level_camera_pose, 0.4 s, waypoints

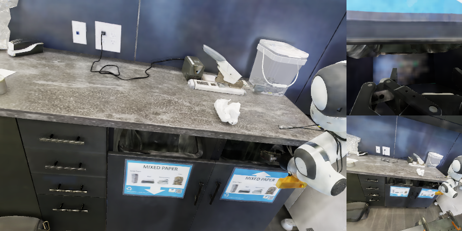R 560 595 756, -17 40 90, -98 -4 -17, 88. Camera 451, 10 53 84, 98 -18 0
R640649439483540590402496483088

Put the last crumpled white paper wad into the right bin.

R640648439483541589402496483088
